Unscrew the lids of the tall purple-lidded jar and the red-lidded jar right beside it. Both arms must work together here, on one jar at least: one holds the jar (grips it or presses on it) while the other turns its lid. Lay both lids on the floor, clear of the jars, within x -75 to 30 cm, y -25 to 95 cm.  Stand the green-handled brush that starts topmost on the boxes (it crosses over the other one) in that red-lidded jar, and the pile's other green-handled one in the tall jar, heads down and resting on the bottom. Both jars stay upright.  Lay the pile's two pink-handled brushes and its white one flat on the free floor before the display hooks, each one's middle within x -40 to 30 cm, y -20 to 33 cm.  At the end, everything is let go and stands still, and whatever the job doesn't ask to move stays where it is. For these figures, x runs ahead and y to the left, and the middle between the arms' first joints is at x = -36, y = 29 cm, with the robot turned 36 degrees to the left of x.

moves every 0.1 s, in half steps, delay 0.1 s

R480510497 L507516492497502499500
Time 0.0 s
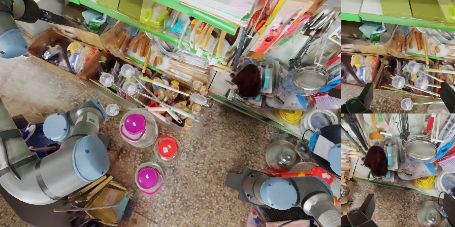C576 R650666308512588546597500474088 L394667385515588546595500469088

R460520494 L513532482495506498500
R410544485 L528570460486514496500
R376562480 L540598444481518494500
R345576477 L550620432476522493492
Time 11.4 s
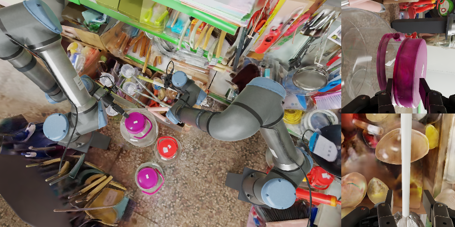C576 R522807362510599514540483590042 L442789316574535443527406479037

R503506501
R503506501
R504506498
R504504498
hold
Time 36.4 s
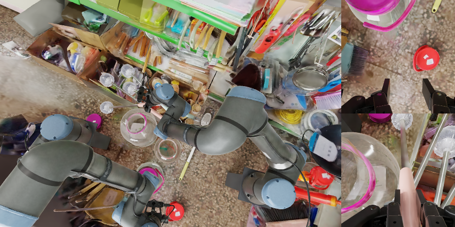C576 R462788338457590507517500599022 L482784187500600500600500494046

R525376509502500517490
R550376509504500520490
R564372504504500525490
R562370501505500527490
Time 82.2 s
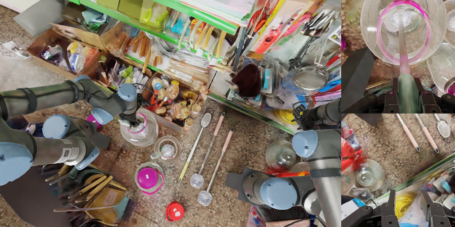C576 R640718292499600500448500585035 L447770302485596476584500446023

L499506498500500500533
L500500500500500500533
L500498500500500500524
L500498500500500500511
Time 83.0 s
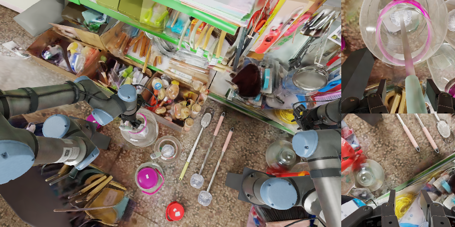C576 R640718292499600500448500585035 L447771301485596476584500446056

L510496515
L520492528
L541480560
L556470583
L573452595
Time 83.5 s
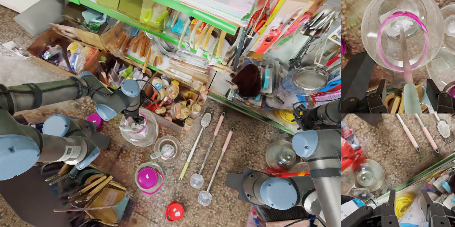C576 R640718292499600500448500585035 L454767311485596476584500446056

L578442590
L575438576
L568444568
L547460545
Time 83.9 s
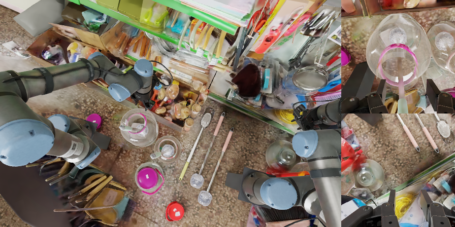C576 R640718292499600500448500585035 L468757326485596476584500446056

L532474530
L512490509
L505496504
hold
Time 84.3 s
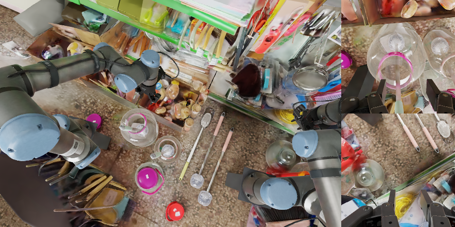C576 R640718292499600500448500585035 L472753330485596476584500446056

hold
hold
hold
hold
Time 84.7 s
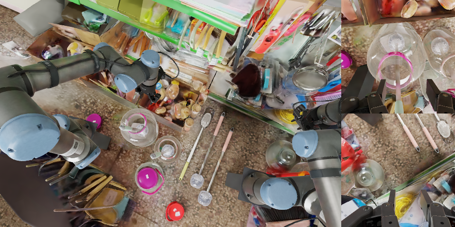C576 R640718292499600500448500585035 L472753330485596476584500446056

hold
hold
hold
hold
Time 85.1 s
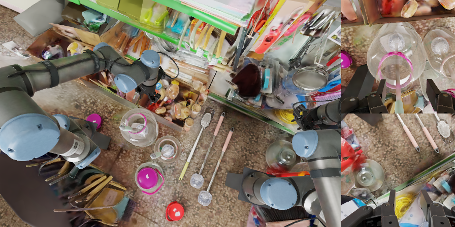C576 R640718292499600500448500585035 L472753330485596476584500446056

hold
hold
hold
hold
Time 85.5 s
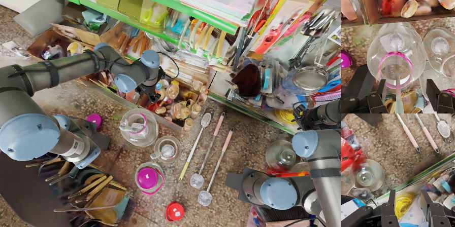C576 R640718292499600500448500585035 L472753330485596476584500446056

done
